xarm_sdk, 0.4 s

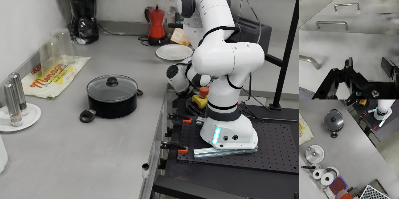R 109 -515 -116, -36 -44 -82, 93 -19 -31, 58. Camera 91 1143 947, 14 -84 -53, -99 -16 0
arm.set_servo_cartesian([108.6, -514.7, -115.8, -159.6, 28.7, 88.9])
arm.set_gripper_position(588)

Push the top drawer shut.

arm.set_servo_cartesian([105.7, -539.9, -125.2, -157.7, 34.0, 89.7])
arm.set_gripper_position(592)
